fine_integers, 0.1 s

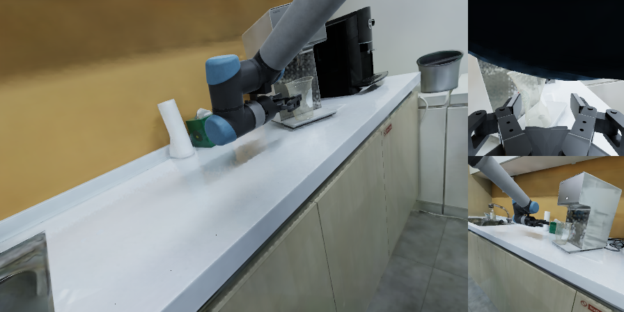R 625 -130 126, -2 -100 0, -99 2 -15, 62. Camera 199 468 239, 75 -58 -33, -66 -70 -27
62457,-13017,12604,11201,-13223,13057,6230

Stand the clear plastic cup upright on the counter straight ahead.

66200,-14448,9418,13571,-11021,13601,6200
